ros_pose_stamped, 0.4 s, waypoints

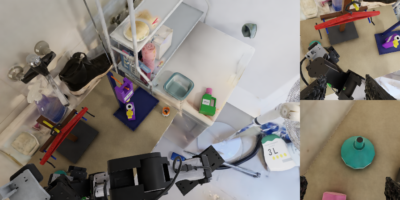R 259 305 144, 47 55 -69, 74 -67 -3, 85. L 192 211 493, 61 -8 -79, 5 -99 14, 44. Camera 71 30 987, 32 -23 -92, -58 -81 0
right_pose: {position: {x: 0.2590, y: 0.3051, z: 0.1444}, orientation: {x: -0.842, y: -0.368, z: -0.357, w: 0.171}}
right_gripper: {position: 0.0854}
left_pose: {position: {x: 0.1923, y: 0.2113, z: 0.4930}, orientation: {x: 0.944, y: 0.045, z: 0.323, w: 0.056}}
left_gripper: {position: 0.0435}

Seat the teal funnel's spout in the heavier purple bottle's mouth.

right_pose: {position: {x: 0.2769, y: 0.3101, z: 0.1285}, orientation: {x: -0.856, y: -0.343, z: -0.359, w: 0.142}}
right_gripper: {position: 0.0848}
left_pose: {position: {x: 0.1996, y: 0.2286, z: 0.5131}, orientation: {x: 0.928, y: 0.041, z: 0.371, w: -0.004}}
left_gripper: {position: 0.0430}
